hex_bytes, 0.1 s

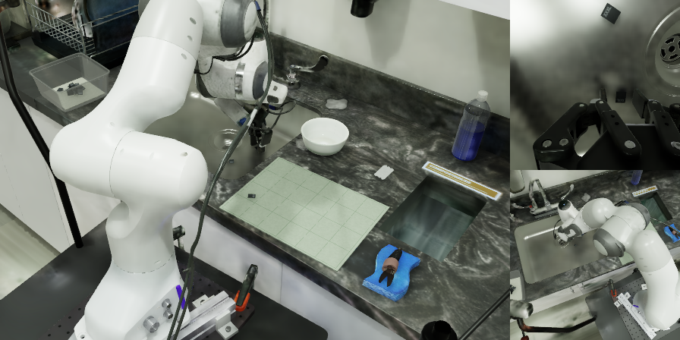R 15 965 1300, 5 100 0, -49 2 87, 41. Camera 830, 1 63 78, 100 -1 0

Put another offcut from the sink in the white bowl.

8008008008008008008BD
